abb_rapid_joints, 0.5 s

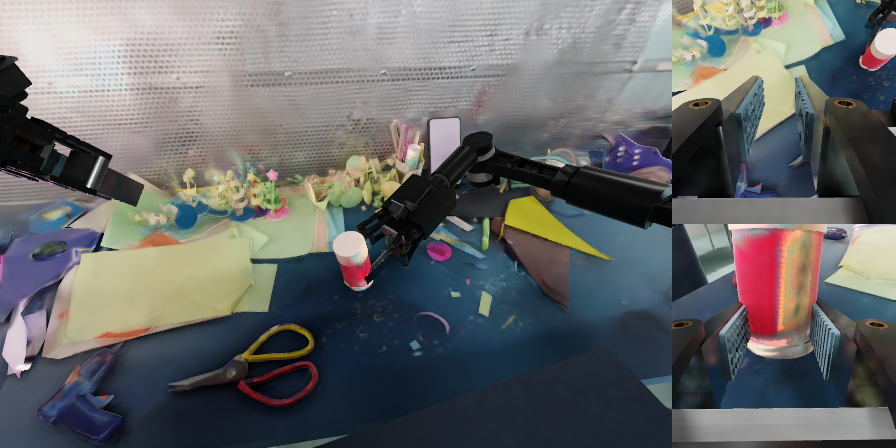R joints -13 46 -60 156 96 -99, 429 -155 52, -43 85 -31, 90 42 -10, 37. L joints -58 49 -94 57 -90 151, 410 119 284, 47 -33 -82, -57 -82 0, 21. Torso joints 0. Base. Head -16 42. Camera 104 -15 466, 71 -21 -67, -28 -96 0
T_ROB_R: MoveAbsJ [-12.6,45.6,-60.3,156.5,96.1,-99.0], vmax, fine, tool0;
T_ROB_R: g_MoveTo 37.2;
T_ROB_L: MoveAbsJ [-57.8,49.4,-93.9,56.7,-89.7,151.5], vmax, fine, tool0;
T_ROB_L: g_MoveTo 21.5;
Set_torso [0.1];
Set_base [0.0,0.0,0.0];
Set_head [-16.5,42.0];

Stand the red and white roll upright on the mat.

T_ROB_R: MoveAbsJ [-14.7,45.3,-60.6,158.5,95.5,-105.9], vmax, fine, tool0;
T_ROB_R: g_MoveTo 32.7;
T_ROB_L: g_MoveTo 23.0;
Set_head [-16.4,41.9];
